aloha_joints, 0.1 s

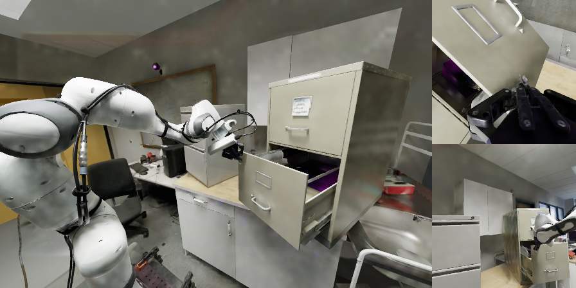R joints -10 -19 -9 -129 -24 140 -21, 529 -232 386, 42 -37 -83, -15 87 -46, 0. Camera -86 -495 639, 81 54 -24, 54 -84 -5
[-0.179, -0.340, -0.163, -2.253, -0.413, 2.442, -0.361, 0.00]

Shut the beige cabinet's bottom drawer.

[-0.187, -0.186, -0.194, -2.137, -0.435, 2.557, -0.420, 0.00]
